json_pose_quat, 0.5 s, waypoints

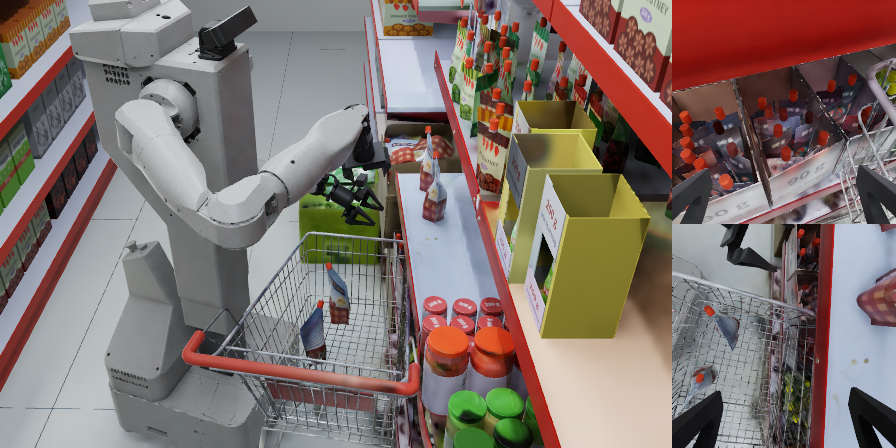R 478 58 194, 3 40 -92, 90 38 20, 77. L 443 254 -60, 93 0 -38, -1 -100 -1, 89. Camera 948 -1444 1116, -29 77 -56, 94 35 0
{"right": {"position": [0.478, 0.058, 0.194], "rotation": [0.095, -0.526, -0.825, -0.181], "gripper": 0.077}, "left": {"position": [0.443, 0.254, -0.060], "rotation": [0.002, -0.830, 0.004, -0.558], "gripper": 0.089}}

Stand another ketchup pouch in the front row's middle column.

{"right": {"position": [0.446, 0.067, -0.003], "rotation": [0.162, -0.389, -0.895, -0.147], "gripper": 0.078}, "left": {"position": [0.444, 0.253, -0.058]}}
